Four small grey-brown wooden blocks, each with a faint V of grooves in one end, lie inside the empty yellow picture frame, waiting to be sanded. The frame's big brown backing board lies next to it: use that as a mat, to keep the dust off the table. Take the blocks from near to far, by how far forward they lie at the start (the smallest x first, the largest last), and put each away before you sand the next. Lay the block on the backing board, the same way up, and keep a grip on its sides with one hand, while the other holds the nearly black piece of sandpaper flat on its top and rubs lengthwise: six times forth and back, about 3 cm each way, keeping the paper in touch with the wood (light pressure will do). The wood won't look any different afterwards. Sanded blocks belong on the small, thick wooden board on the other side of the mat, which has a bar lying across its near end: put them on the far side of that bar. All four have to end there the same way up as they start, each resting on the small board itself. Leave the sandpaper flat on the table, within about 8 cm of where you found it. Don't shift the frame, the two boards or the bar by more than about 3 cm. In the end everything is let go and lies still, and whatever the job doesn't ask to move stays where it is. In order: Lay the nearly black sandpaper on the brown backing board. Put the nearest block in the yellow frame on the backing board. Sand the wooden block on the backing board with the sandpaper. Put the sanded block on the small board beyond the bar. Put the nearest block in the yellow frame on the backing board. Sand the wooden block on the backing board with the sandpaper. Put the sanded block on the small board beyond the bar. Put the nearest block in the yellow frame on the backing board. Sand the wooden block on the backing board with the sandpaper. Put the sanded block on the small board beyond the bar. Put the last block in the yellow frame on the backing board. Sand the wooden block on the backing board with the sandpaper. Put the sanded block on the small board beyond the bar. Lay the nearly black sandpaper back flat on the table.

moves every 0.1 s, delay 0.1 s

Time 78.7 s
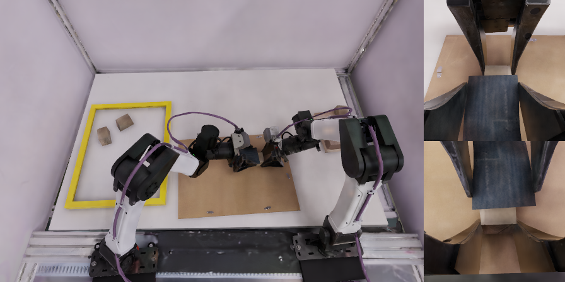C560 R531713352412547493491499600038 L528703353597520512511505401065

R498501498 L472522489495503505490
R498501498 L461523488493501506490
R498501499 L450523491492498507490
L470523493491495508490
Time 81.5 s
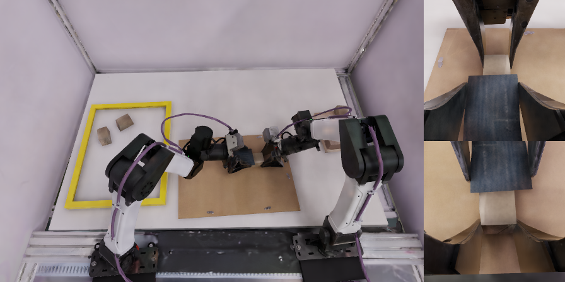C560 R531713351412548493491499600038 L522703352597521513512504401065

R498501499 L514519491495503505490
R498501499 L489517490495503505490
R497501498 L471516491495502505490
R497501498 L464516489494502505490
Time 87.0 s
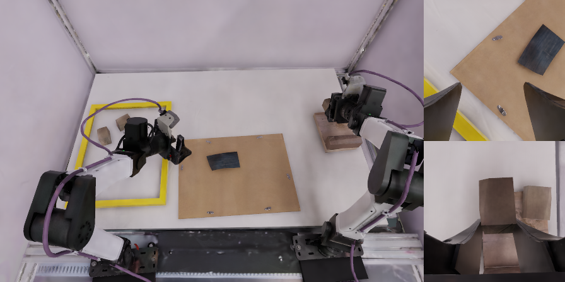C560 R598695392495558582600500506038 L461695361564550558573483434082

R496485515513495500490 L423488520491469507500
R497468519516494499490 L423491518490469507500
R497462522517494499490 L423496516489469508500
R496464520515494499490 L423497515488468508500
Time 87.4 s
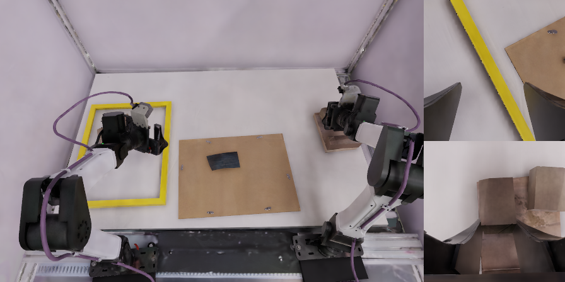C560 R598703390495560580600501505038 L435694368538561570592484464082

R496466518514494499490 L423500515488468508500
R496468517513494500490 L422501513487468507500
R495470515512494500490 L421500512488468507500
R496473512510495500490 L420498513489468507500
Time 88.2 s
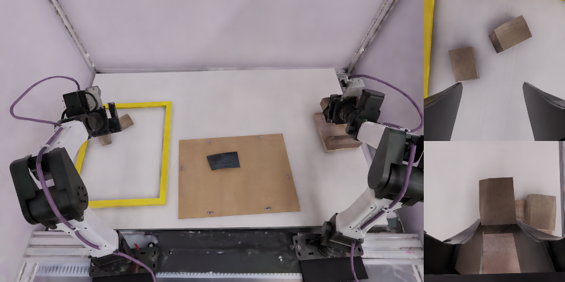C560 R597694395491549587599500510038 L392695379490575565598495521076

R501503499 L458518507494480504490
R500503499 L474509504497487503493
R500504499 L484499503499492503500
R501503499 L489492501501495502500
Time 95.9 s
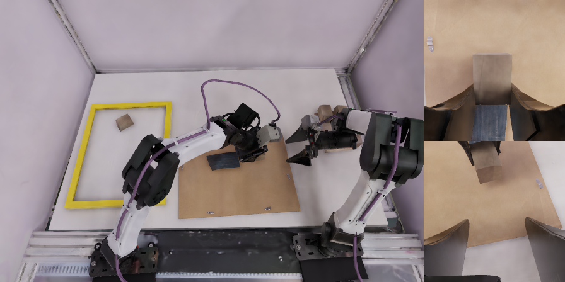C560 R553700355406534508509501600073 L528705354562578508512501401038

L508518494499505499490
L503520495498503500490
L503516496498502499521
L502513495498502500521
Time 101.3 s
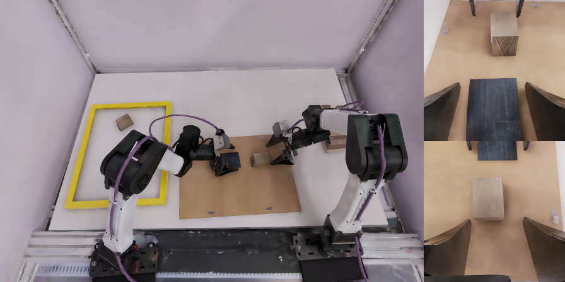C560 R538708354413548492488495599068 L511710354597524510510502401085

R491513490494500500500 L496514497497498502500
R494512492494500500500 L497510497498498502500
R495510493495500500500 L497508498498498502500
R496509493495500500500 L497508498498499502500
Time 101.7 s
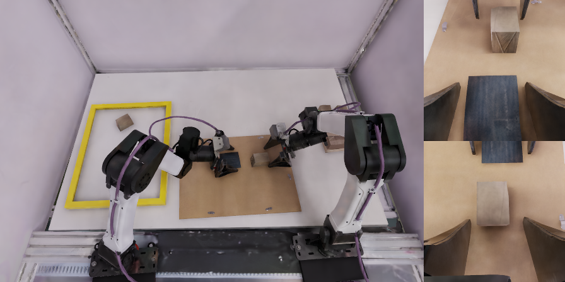C560 R536709353413548491487496599068 L510711354596524511511501401085

R496509493495500500500 L498508498498499502500
R496509493495500500500 L498508498
R497509493495500500500 L498508498
R498507495496500500500 L498508498
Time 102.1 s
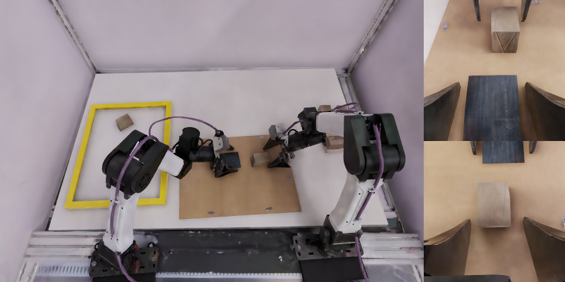C560 R536711352413548490487498599068 L510711354596524512512501401085

R499503497 L498507497
L498507497
L498507497
L498507497
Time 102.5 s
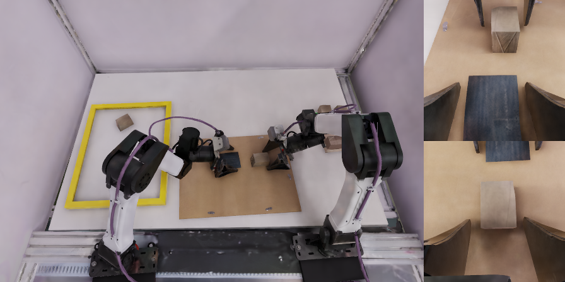C560 R535712351413548489488501599068 L510711354596524512512501401085

R500499500501500501460 L499508499498500502489
R500499500501500501460 L500509500498500502489
R500499500501500501460 L500508500498500502483
R500498501501500501462 L500508501498500502490
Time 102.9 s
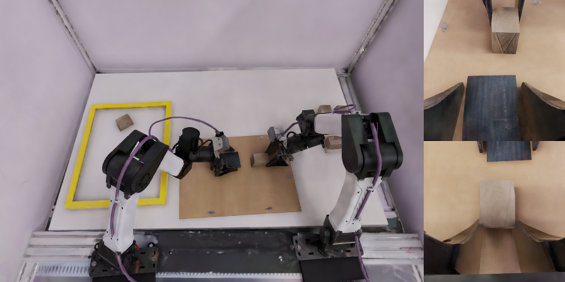C560 R535712351413548489488501599038 L510711354597523511511501401073

R500498501501500501462 L499508501498499502484
R500498501501500501462 L499508501498499503490
R500498501 L499508501497499503460
R500498501 L499509500497499503460
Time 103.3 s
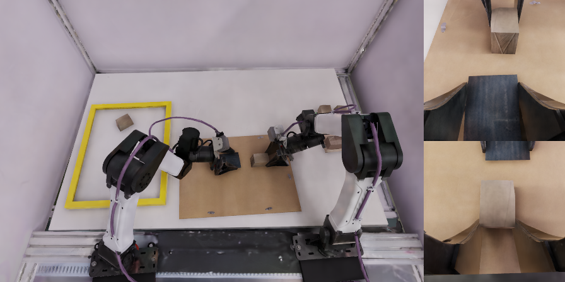C560 R535712351413548489488501599038 L510711354597523511511501401065

R500498501 L500503501496499504460
R500498501 L502496502495499504490
R501500501 L504487505496498504490
R502502501 L506479506496498504490
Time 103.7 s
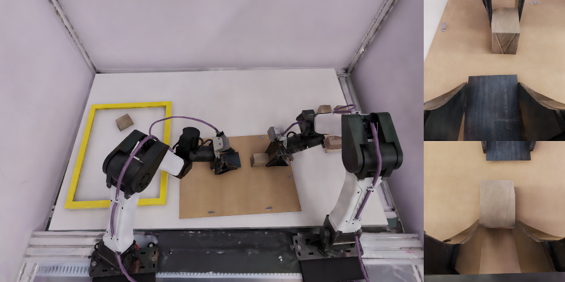C560 R535712351413548489488501599038 L510711354596524511511500401065

R502502501 L510472502497497503490
R501502501 L513467499499496501490
R501502500 L516464496501497499490
R501502500 L516465496502499497490
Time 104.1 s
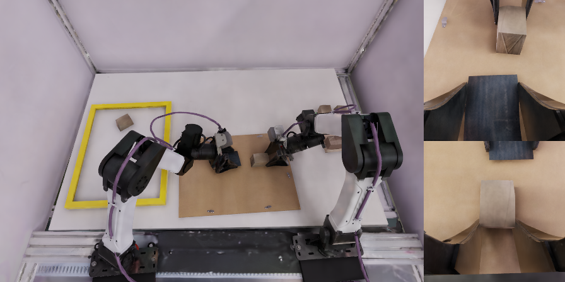C560 R535712351413548489487499599038 L510711355594531515516496401065

R501502500 L515462495504501495490
R500502500 L515460495505502494490
R501502500 L515459494506503493490
R501502500 L516457494506503493490
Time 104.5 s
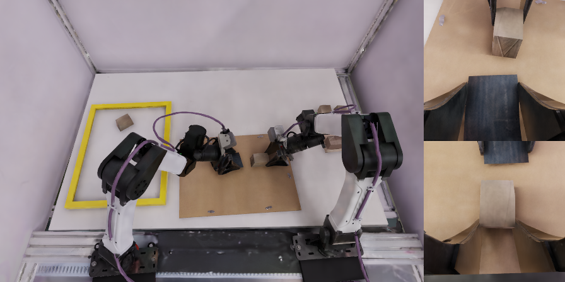C560 R535712351413548489487499599038 L512710353593533516519495402065

R501502500 L516456495507504493490
R501502500 L516455495507503492490
R501502500 L516455495507503492490
R501502500 L515457496507503492490
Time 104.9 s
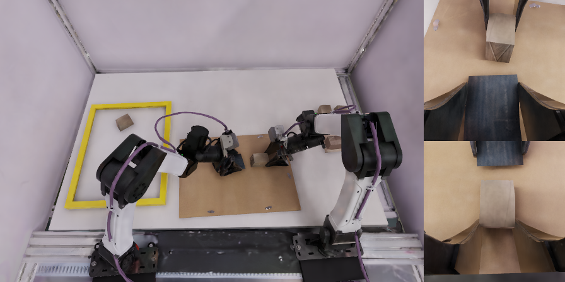C560 R535712351412546489487500599038 L514709351593534515518494402065

R501502500 L513459499507503492490
R501502500 L512460501507503492490
R501502500 L511461501507503492490
R501502500 L511461501507503492490
R501502500 L511461501507503492490
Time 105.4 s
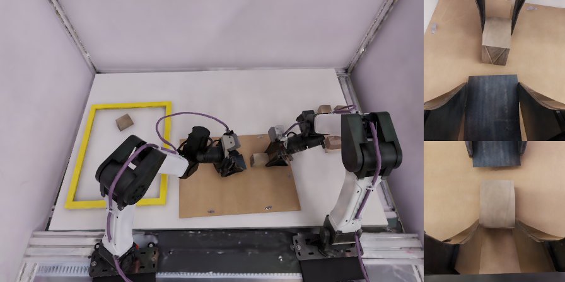C560 R535712351412546489487500599038 L515708350593534515518495402065

R501502500 L510463501507503492490
R501502500 L509471500506503494490
R501502500 L507482500504503495490
R501502500 L504492500502503497490
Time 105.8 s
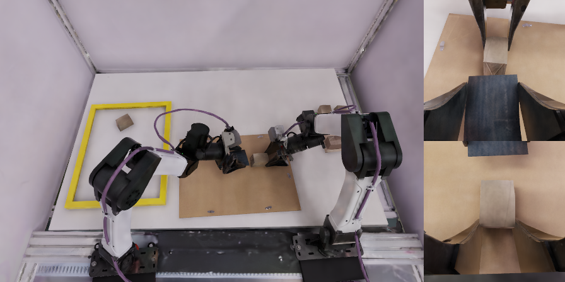C560 R535712351412546489487500599038 L516700350595528516517499401065

R501502500 L503497501
R501502500 L502498502
R501502500 L501500503
L500502502
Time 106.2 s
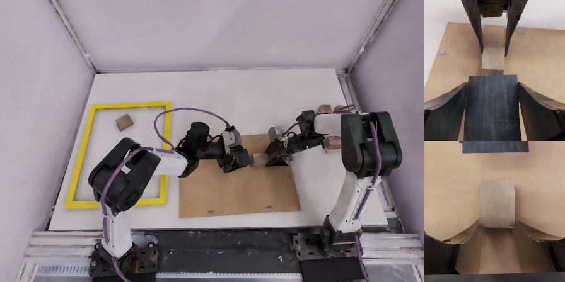C560 R535712351412546489487500599038 L517697350596526514514500401065

L499504501
L499505501
L499505501
L499505501
R501501500 L499505501
L499505501
R501501500 L499504501
R501501500 L499503500
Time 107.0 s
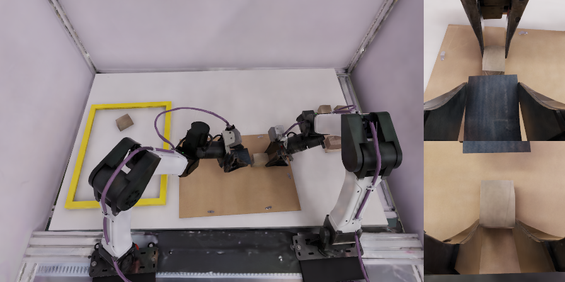C560 R535712351412546489487500599038 L518697350596525514514500401065

R501501500
R501501500
R502501500
R501501500
L514500502499498501490
L529500504499497501490
L533502505499496501490
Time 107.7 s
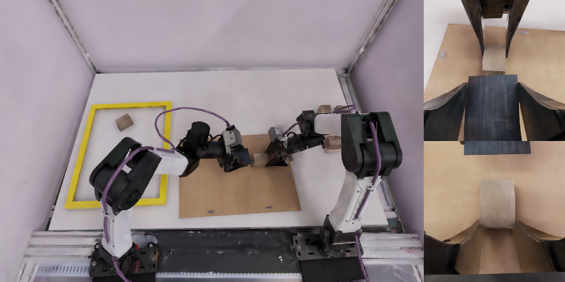C560 R535712351412546489487500599038 L519697351596525514514500401065

L536510501499497501490
L533518500499498501490
L525520503
L517519503
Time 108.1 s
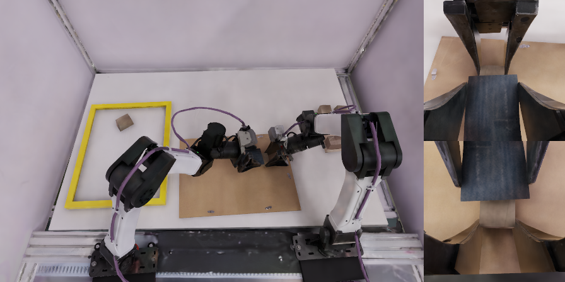C560 R535712351412546489487500599038 L531702351596526513514499401065

L510514503501498499490
L507516501
L494515498500500500490
L480513494499502501490
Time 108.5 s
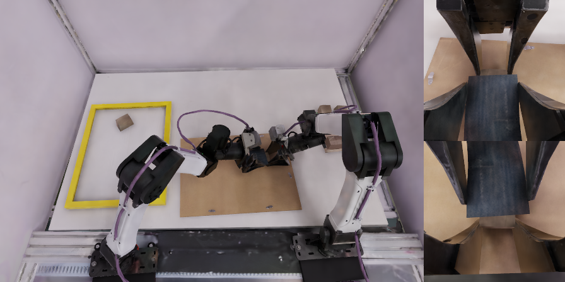C560 R536712352412547490488499599038 L533703353596523514514502401065

R498500498 L465514492498500503490
R498500498 L454516490496499504490
R499501498 L474519491494497506490
L499521495493495507490
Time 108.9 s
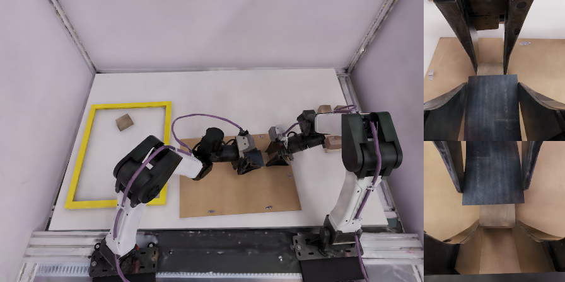C560 R535712352412547489487499599038 L528703351597521513512504401065

L510519496493495507490
L522517498494497506490
L531516496495499505490
R500501498 L511516494496502504490
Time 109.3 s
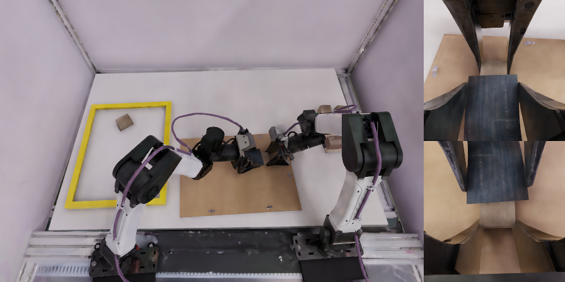C560 R536712352412547490488499599038 L531703352596522516515503401065

R499501498 L485517492497503503490
R499501498 L474518491497502504490
R499501498 L462520489495501504490
L453521492493498507490
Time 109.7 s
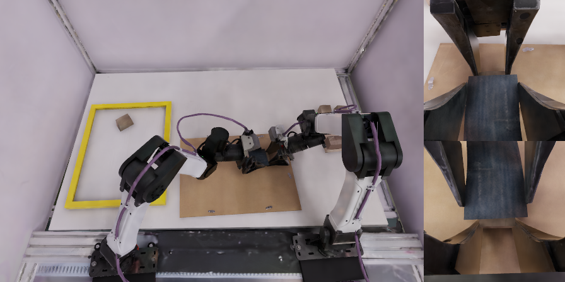C560 R536712352412547489487499599038 L533703351597519513512506401065

L472522494491495508490
L497523496490493509490
L508522496491494508490
L519520498493495507490
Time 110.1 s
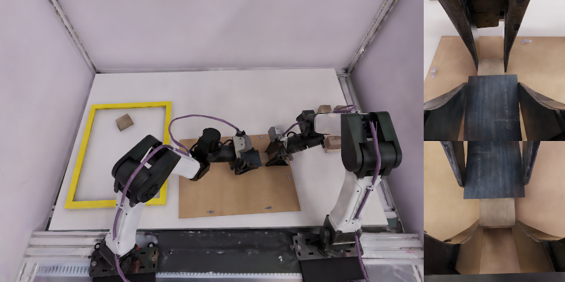C560 R535712352412546489487499599038 L528703351597520513513504401065

L529519496495498506490
R499500498 L510514495496501505490
R499500497 L486515491496503504490
R498500497 L474517491495502504490
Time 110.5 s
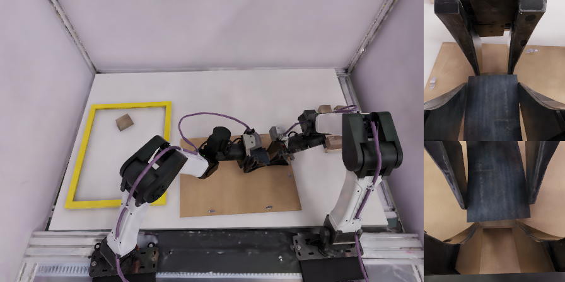C560 R536712352412547490488499599038 L534703353597521515514505401065

R498500497 L462518489494501505490
R500500499 L453519492493498507490
L472520493492495508490
L497521495491494508490
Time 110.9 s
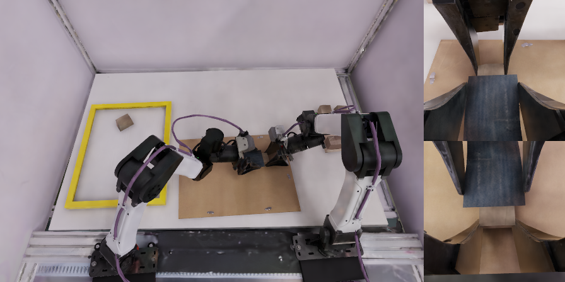C560 R535712351412546489487499599038 L527703351597520513512505401065

L509522496492494508490
L521520497493496507490
L531521496495499505490
L510521494496501504490
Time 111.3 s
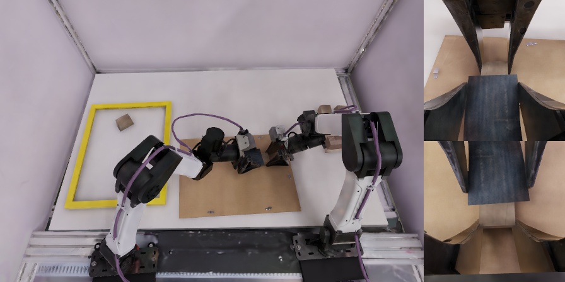C560 R536712352412546490488499599038 L532703353597521516515504401065

L485522491496503504490
R498500499 L473521490495502505490
R498499499 L462524488493501506490
L451528490492498508490
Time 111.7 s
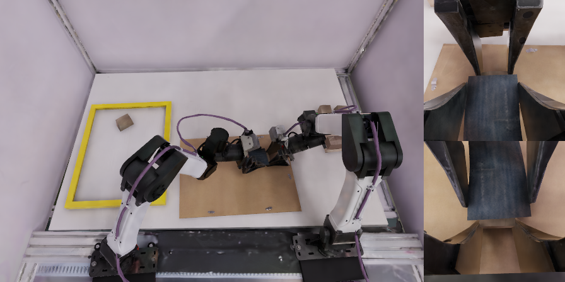C560 R536712352412546489488500599038 L533703352597518513512506401065

L471530491491496509490
L496530493490494509490
L507532494490495509490
L518530496491496508490
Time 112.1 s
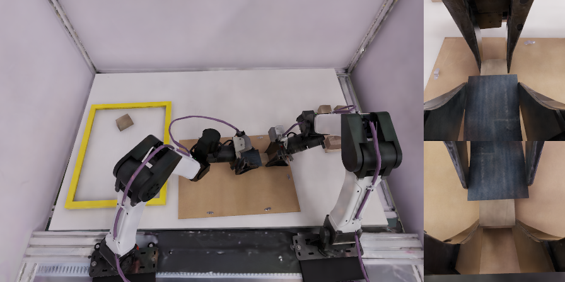C560 R535712351412546489487499599038 L528703352597519514513505401065

L529528494493499508490
R497500498 L509526491494501507490
R495500498 L485527487494503507490
R495500498 L473528486494502507490
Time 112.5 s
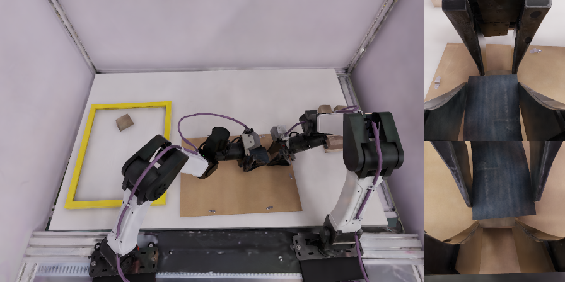C560 R537712352412547491489499599038 L534703354597518515515506401065

R495500498 L461529485492501508490
R498500500 L452531486491499509490
L470532488490497510490
R502500502 L494531490489495511490
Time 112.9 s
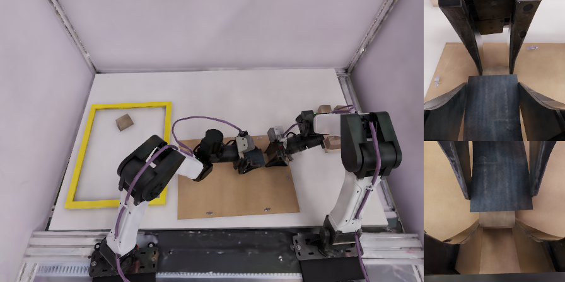C560 R534712351412547488486499599038 L529703352598517514513507401065

R503500502 L506530492489496510490
R503500502 L517528494491497510490
L528527492492499508490
L509525491493501507490
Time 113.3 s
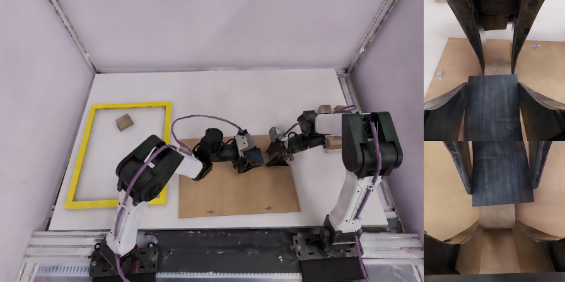C560 R536712352412547489488499599038 L531703353597519516515505401065

L485522488494503507490
R498500499 L473524487494502507490
R498500499 L461525486492501507490
L451526487491499508490
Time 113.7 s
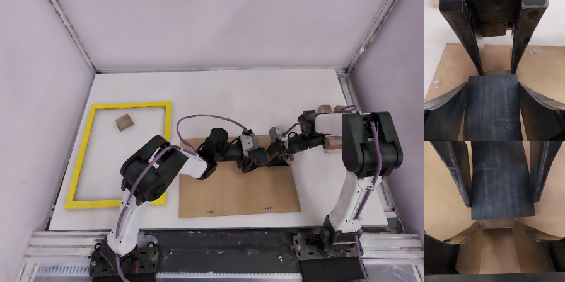C560 R536712351412547489488500599038 L533703353597518515514506401065

L471527488490497509490
L496528491490496510490
L508529492490496510490
L519527494491497509490
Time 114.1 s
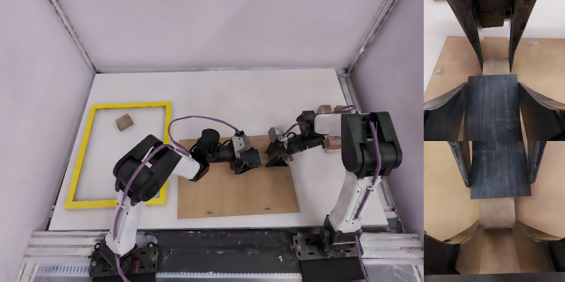C560 R536712351412546489488500599038 L528703352597519515514505401065

L530525492493499507490
R498500500 L510523491494501506490
R497500500 L495522486494503506490
R498500500 L489521487494504506490
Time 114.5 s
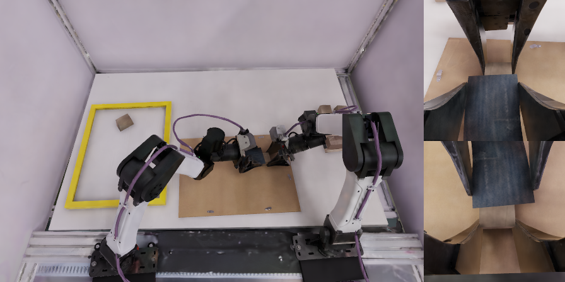C560 R536712352412547490488500599038 L531703353597519516515505401065

R498500499 L478523488494502506490
R498500500 L472524487493501506490
R498500500 L468525486493501507490
L467525487492500508490
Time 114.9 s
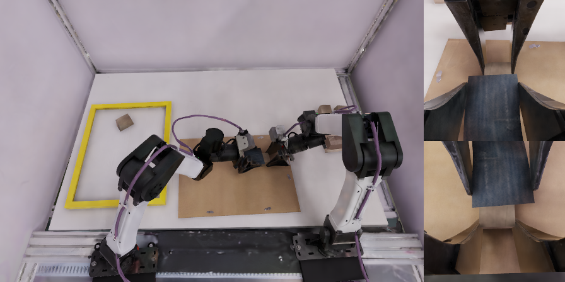C560 R535712351412547489487500599038 L529703352597518515514506401065

L469524490491499508490
L477526491491499508490
L484525491492499508490
L489525491492498508490
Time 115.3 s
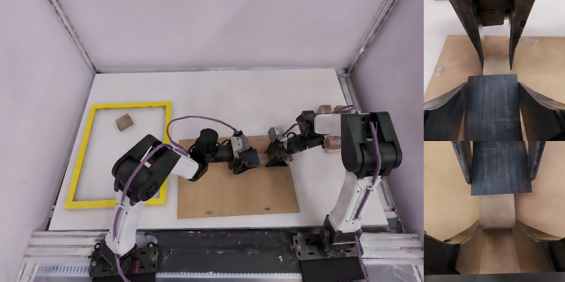C560 R535712351412547488487500599038 L526703352597518514513506401065

L492524491492498508490
L495525491492498508490
L495524492492498508490
L494524493492498508490
L494524494492498508490
L494524494492498508490
L494523493492498508490
L500500500500500500490
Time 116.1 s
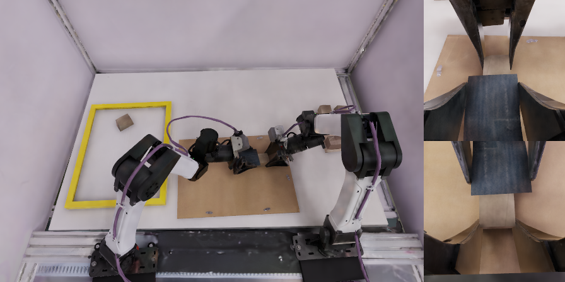C560 R535712351412547489487500599038 L526703352597518514513505401065

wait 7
L497495496495503506490
L495489493489506511490
L485486494491507509490
L476484493495507505490
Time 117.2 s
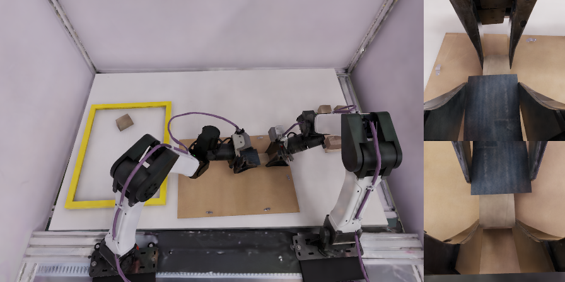C560 R535712351412547489487500599038 L526703352597523511511501401065

R499497500 L458487497501505500490
R499495499499500499490 L445490502505503497490
R499493500499500500507 L456506502505502497490
R498491500 L474519502505502497490
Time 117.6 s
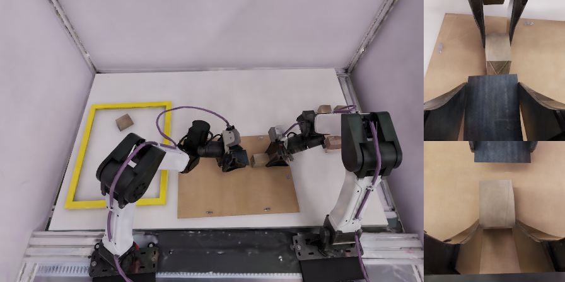C560 R535712351412547489487500599038 L514704353595528510511496401065

R498489501501499500515 L495518498505504497490
R497488502502499501514 L503522492503505498490
R496487503502500502511 L502514491502504498490
R496487505503500503500 L502501493504504497490
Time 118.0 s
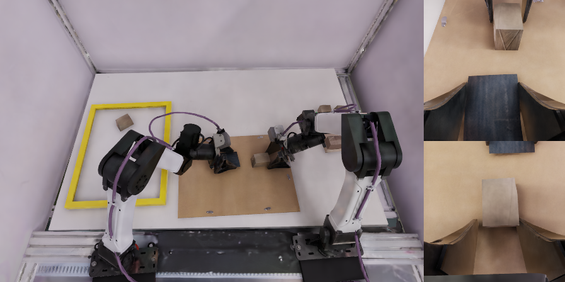C560 R536712351414549487487503599051 L510711355595528511512498401065

R496489505503502493500 L501501492502503498490
R497491506502504484500 L501501491501503499490
R494487505504504474509 L501501491501503499490
R489483503506502469509 L501501491501503499490
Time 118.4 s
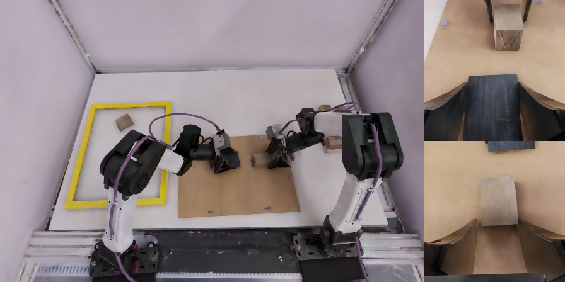C560 R537712351421560488490507599053 L510711354596527511512499401065

R482478502508499476511 L501501492501503499490
R476472504510497485505 L501500494
R481473508509498495500 L500500496
R486476507508499500500
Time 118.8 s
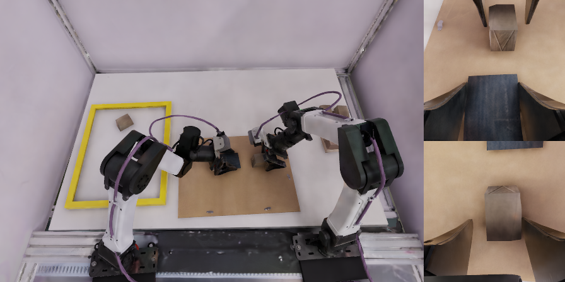C560 R534711349438578487487506599063 L510711353596526509510499400065

R490478505506500504500
R489478504506499505500
R488477504506498507500
R487477504506498507500
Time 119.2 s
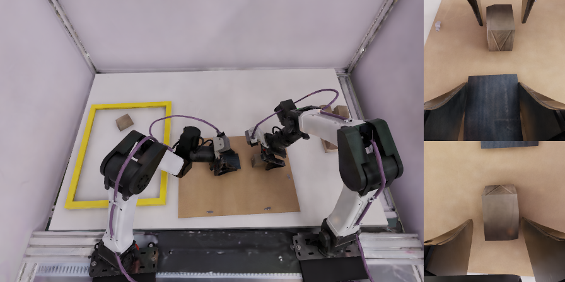C560 R534711350442581489489506599063 L510711352596526509509499400065

R487479503505498507500
R488485502504498507500
R490492501501498505500
R494498500499499504500
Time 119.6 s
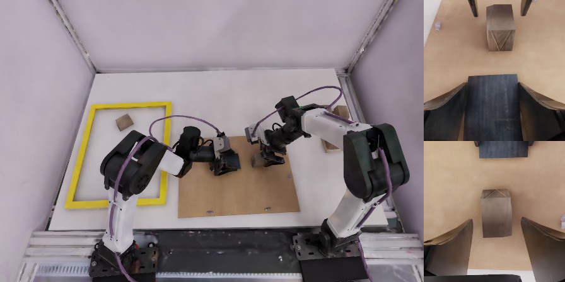C560 R532706351439579492488500599063 L510711352596526509509499400065

R496500499
R498502499
R500503499
R501504499
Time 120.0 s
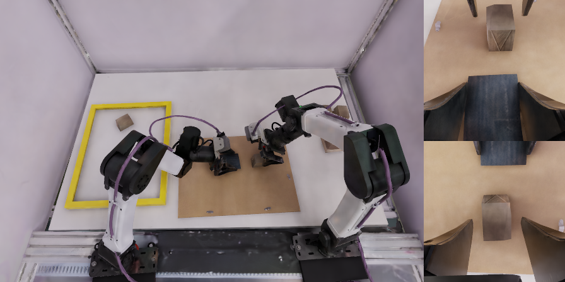C560 R531705351437577492487500599063 L510711352596526509509499400065

R501504499
R501504500
R501504499
R501504499
R501503500
R501502500
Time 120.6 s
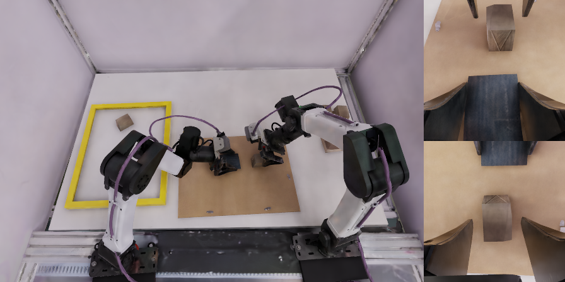C560 R530705351437577491487501599063 L510711352596526509509499400065

hold
hold
hold
hold
R499510501501499500500 L500500501499500500518
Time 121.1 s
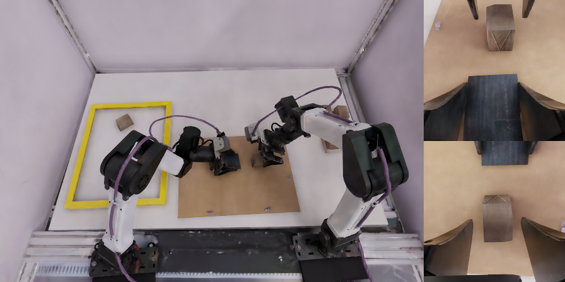C560 R530706351437577491487501599063 L510711352596526509509499400065

R498521501 L500500501499500500518
R499528497499498499500 L500500501499500500518
R501531491498498499500
R502523490498499499494 L497490500498500502500
